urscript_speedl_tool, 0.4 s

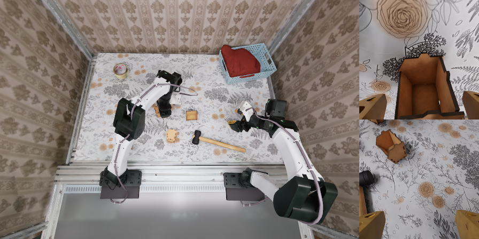R 265 708 262, -62 66 43, 59 2 81, 65. L -96 804 341, -24 96 -12, 32 -4 -95, 73. Camera 850, 1 94 33, 100 -1 0

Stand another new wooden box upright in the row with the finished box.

speedl(in_tool([0.000, 0.000, 0.000, 0.00, 0.00, 0.00]), a=5) # right
rq_move(78) # right
speedl(in_tool([0.001, 0.000, -0.002, 0.02, 0.00, 0.00]), a=5) # left
rq_move(53) # left
